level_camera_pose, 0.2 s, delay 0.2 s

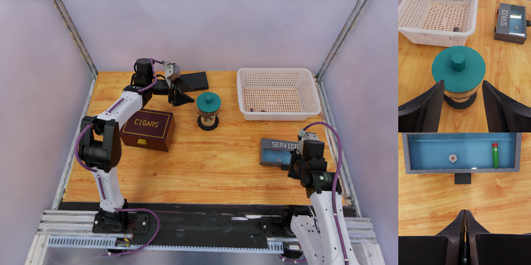R 330 855 347, 10 77 62, 99 0 -16, 0. L -41 753 612, 98 16 9, 9 -1 -100, 48. Camera 976, -1 86 50, 100 2 0
R582714337510577562599500484000 L490688403598516509509499400048

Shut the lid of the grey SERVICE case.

R582714337510578562599500484000 L486687400599515506506499400048
